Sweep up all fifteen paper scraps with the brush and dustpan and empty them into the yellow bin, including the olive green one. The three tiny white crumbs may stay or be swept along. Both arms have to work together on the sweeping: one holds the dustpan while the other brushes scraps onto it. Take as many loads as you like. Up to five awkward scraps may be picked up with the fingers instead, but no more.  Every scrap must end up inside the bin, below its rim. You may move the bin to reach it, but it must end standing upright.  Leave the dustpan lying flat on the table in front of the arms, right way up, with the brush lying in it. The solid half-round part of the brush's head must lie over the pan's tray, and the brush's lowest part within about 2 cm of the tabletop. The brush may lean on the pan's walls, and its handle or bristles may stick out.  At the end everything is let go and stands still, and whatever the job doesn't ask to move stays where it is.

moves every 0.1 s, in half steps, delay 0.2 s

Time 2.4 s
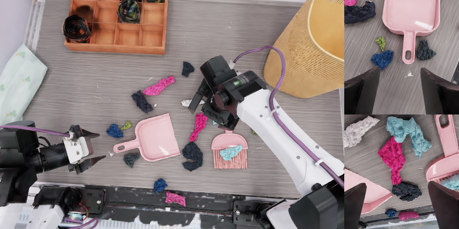C580 R525672282498600506589505454088 L449659259578555529534501406058

R487498491486498495500 L504508474498512494500
R491494489490500497500 L508506475493510492500
R495490486492500497500 L510504475491508491500
R497488486494500498500 L512502477491506491500
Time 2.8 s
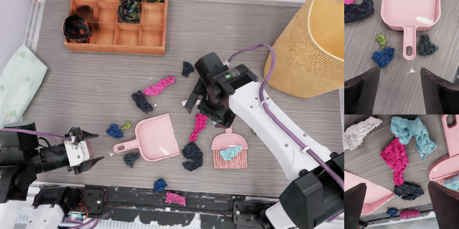C580 R524674282499600501589501454088 L448660259578556528530505405058

R495488488 L512500477491504489500
R495488490 L513500479491504489500
R495490492 L511500481491504491500
R498494494 L509498485493504492500
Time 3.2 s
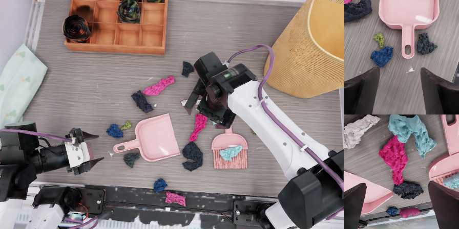C580 R524673281500600500589500454088 L449660257579556526529503404058

R502500496 L505498492496502496500
L504500496
hold
hold
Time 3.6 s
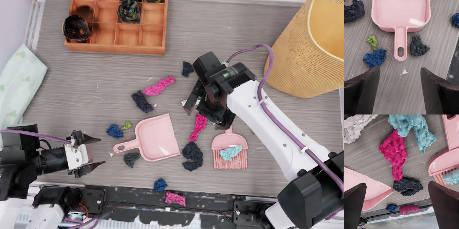C580 R523672281500600499589499454088 L450660255581554523527500404058

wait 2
R489514481502500500494
R477528462502500500494
R477548458500500500488
R481556463502500500488
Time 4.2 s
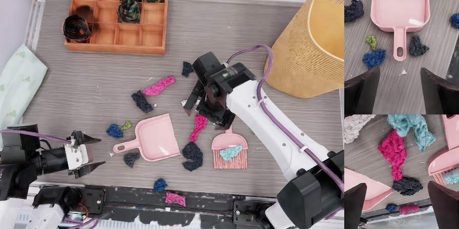C580 R522674279500600498589499454083 L450660255581554523528499404058

R491554487506502504488
R496558502508504503488
R496550504506502504488
R498542504504502502488
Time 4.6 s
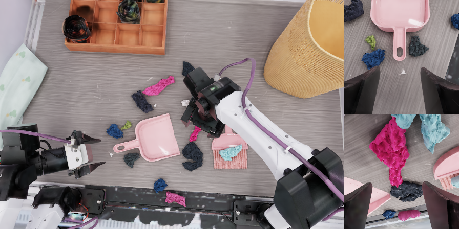C580 R520682274501600497589498455068 L450660255581554523528499404058

R500530500502500502492
R504522496502500500495
R506516494500500500488
R505514492500500498488
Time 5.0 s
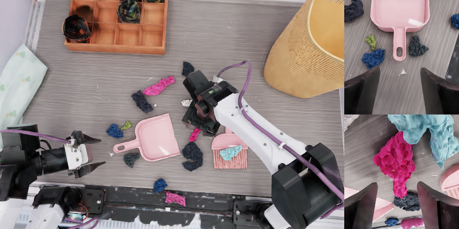C580 R519686275500600499589500455055 L450660255581554523528499404058

R507512491500500498488
R507512489498500498488
R507510491498500498488
R504504496500500498488
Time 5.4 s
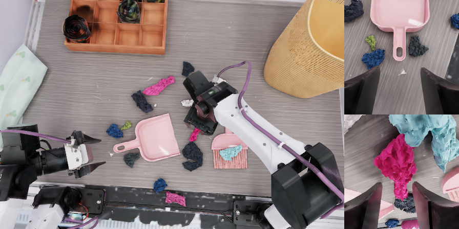C580 R519687275500600499589500455040 L450660255581554523528499404058

R502502498500500500488
R502500500500500500488
R502500500502500500488
R500498502502500500488
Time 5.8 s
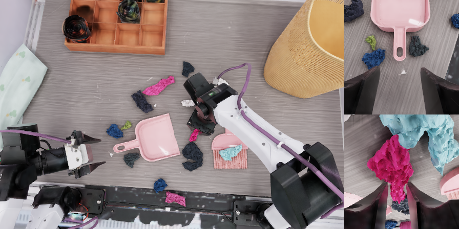C580 R520688274500600498589499455022 L450660255581554523528499404058

R500498502502500500490
R500496502502500500492
R500496502502500500494
R500496502502500500495
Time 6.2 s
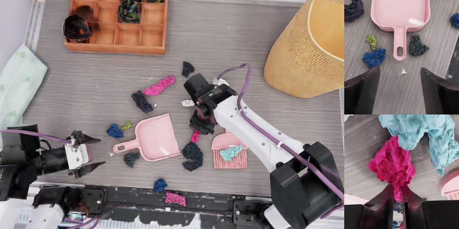C580 R520688274500600498589499455007 L450660255581554523528499404058

R500496502
R500496502
R500496502
R500496502500500500504
R500496502
R500496502
R500484502
R500472502
R500444502
R498418504
